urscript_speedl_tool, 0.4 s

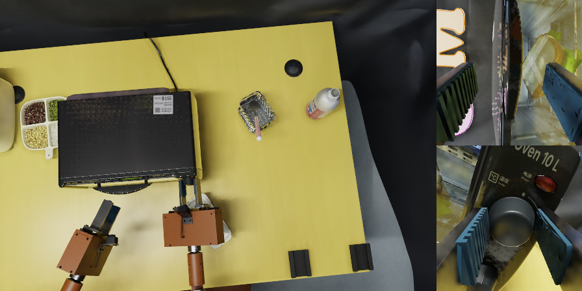R -79 958 30, -9 3 100, 90 -42 9, 35. L -269 890 -32, 36 20 91, 2 97 -22, 51. Camera 1100, 0 99 14, 100 0 0

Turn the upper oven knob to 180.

speedl(in_tool([0.001, 0.000, 0.002, 0.00, 0.01, 1.96]), a=5) # right
rq_move(255) # right
speedl(in_tool([0.000, 0.000, 0.000, 0.00, 0.00, 0.00]), a=5) # left
rq_move(111) # left
